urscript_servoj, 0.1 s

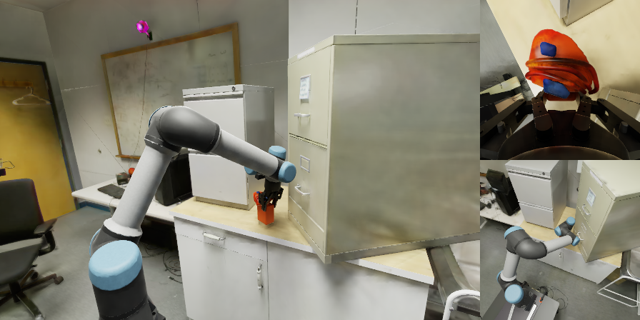R joints -204 -58 87 -120 -77 -90, 687 -95 103, 9 21 -97, 92 -40 0, 53. Camera -253 -555 592, 81 53 -24, 54 -84 -5
servoj([-3.5566, -1.0107, 1.5252, -2.0868, -1.3390, -1.5753])
rq_move(96)

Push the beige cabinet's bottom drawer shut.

servoj([-3.5566, -1.0068, 1.5296, -2.0947, -1.3388, -1.5754])
rq_move(212)
